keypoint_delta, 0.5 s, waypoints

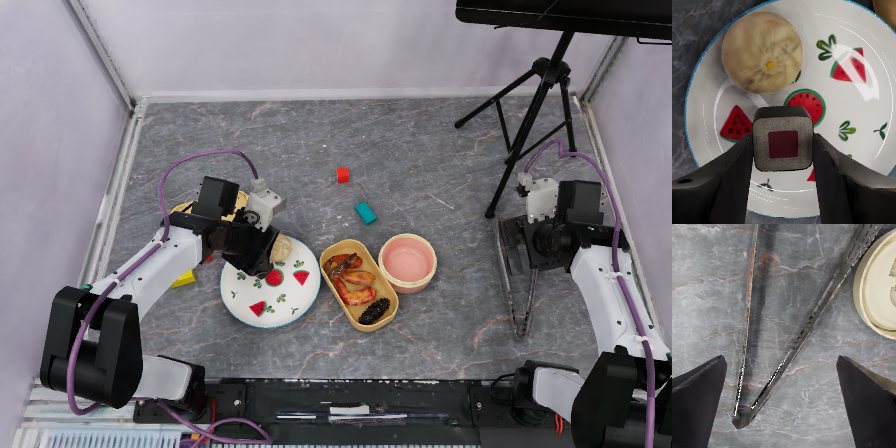R 344 870 418, -4 87 50, 98 -7 21, 84. L -180 905 436, 41 85 32, 76 -12 -64, 41. Camera 969, -3 87 49, 100 3 0

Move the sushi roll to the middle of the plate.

R500500500 L500524499467507522529497470
